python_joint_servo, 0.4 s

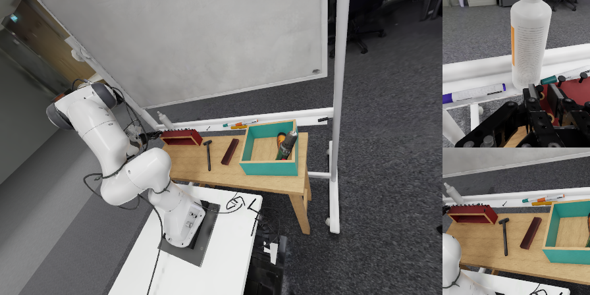R joints 45 34 17 -116 -93 115 -37, 455 449 76, 85 -21 -49, -24 -97 1, 19. Camera -149 -564 700, 51 51 -69, 30 -86 -41
arm.servo_j([0.789, 0.587, 0.298, -2.017, -1.620, 2.009, -0.640])
arm.gripper.move(0.019)

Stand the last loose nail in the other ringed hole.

arm.servo_j([0.788, 0.450, 0.342, -2.097, -1.444, 1.979, -0.546])
